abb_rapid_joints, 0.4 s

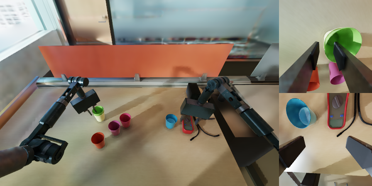R joints -48 66 56 -78 46 100 36, 581 -278 155, 3 13 -99, -17 -98 -13, 80. L joints -130 -96 102 -57 -8 91 -54, 682 334 113, 9 -11 -99, 63 -76 14, 28. Torso joints 140. Base. Camera 104 1 809, 74 2 -67, 1 -100 -1
T_ROB_R: MoveAbsJ [-47.7,66.5,56.5,-77.8,45.9,99.6,36.3], vmax, fine, tool0;
T_ROB_R: g_MoveTo 79.9;
T_ROB_L: MoveAbsJ [-129.6,-95.9,102.3,-57.5,-8.1,91.1,-53.6], vmax, fine, tool0;
T_ROB_L: g_MoveTo 28.2;
Set_torso [140.0];
Set_base [0.0,0.0,0.0];

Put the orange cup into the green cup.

T_ROB_R: g_MoveTo 80.0;
T_ROB_L: MoveAbsJ [-129.8,-95.9,102.3,-60.2,-8.1,93.9,-53.8], vmax, fine, tool0;
T_ROB_L: g_MoveTo 27.8;
